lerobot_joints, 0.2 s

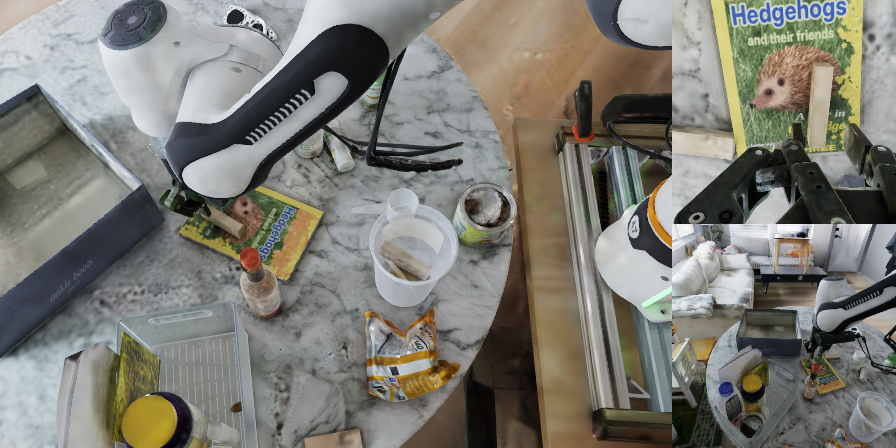R joints -3 31 0 -105 0 136 24, 642 -33 78, -3 0 -100, 47 88 -1, 33. Camera 428 365 816, 3 -45 -89, -100 -7 0
{"j1.pos": -3.1, "j2.pos": 30.9, "j3.pos": 0.0, "j4.pos": -104.8, "j5.pos": 0.1, "j6.pos": 136.2, "j7.pos": 24.0, "grip.pos": 39}

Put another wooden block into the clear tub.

{"j1.pos": -3.1, "j2.pos": 33.3, "j3.pos": 0.0, "j4.pos": -104.8, "j5.pos": 0.1, "j6.pos": 139.9, "j7.pos": 24.0, "grip.pos": 39}
